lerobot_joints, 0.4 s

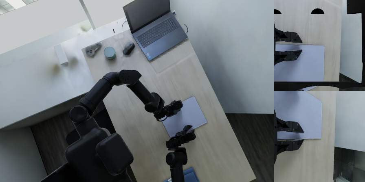R joints -43 -60 76 -114 -93 2 -59, 508 -240 27, 70 -9 -71, -12 -99 0, 25. L joints 102 159 72 -94 122 0 62, 525 -43 30, 57 -8 -82, -12 -99 1, 26. Camera 254 87 1375, 6 9 -99, 83 -56 0
{"right_j1.pos": -43.1, "right_j2.pos": -59.6, "right_j3.pos": 76.2, "right_j4.pos": -114.1, "right_j5.pos": -92.6, "right_j6.pos": 2.5, "right_j7.pos": -59.2, "right_grip.pos": 24, "left_j1.pos": 102.0, "left_j2.pos": 159.0, "left_j3.pos": 72.4, "left_j4.pos": -93.9, "left_j5.pos": 121.6, "left_j6.pos": 0.3, "left_j7.pos": 62.5, "left_grip.pos": 24}

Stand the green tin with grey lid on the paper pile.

{"right_j1.pos": -43.9, "right_j2.pos": -60.4, "right_j3.pos": 75.6, "right_j4.pos": -115.6, "right_j5.pos": -93.7, "right_j6.pos": 3.3, "right_j7.pos": -60.1, "right_grip.pos": 25, "left_j1.pos": 101.1, "left_j2.pos": 158.5, "left_j3.pos": 72.9, "left_j4.pos": -95.2, "left_j5.pos": 122.4, "left_j6.pos": 0.7, "left_j7.pos": 63.4, "left_grip.pos": 25}
